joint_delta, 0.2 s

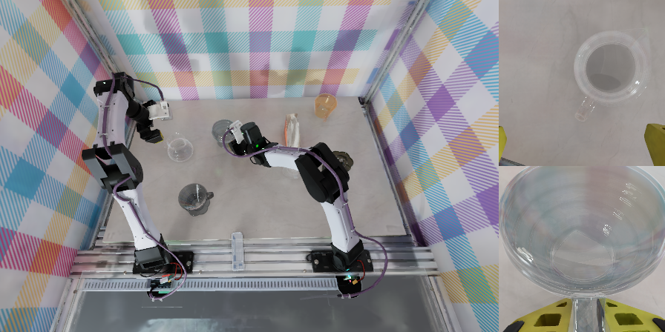R joints 38 127 83 10 -4 0, 466 71 58, 61 56 -56, 66 -75 -3, 15. L joints 12 127 130 -82 18 88, 467 350 167, 24 -26 -93, -96 -23 -18, 93. Camera -108 1 854, 50 1 -87, -1 -100 -1

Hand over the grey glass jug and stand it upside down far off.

R496523502514540505485 L501525491451517508501
